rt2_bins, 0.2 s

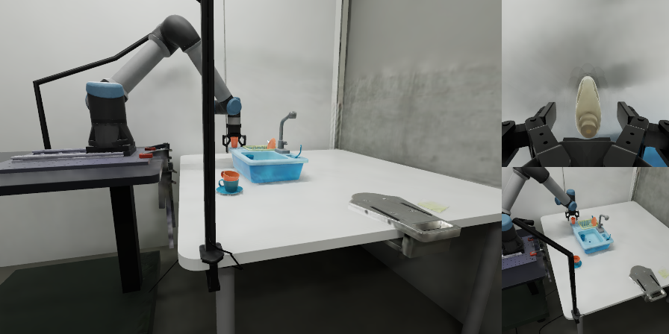R 550 337 63, 0 0 -100, 99 -17 0, 69. Camera 254 -1027 290, 27 94 -23, 96 -28 1

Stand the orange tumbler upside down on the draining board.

0 128 128 144 128 128 128 45
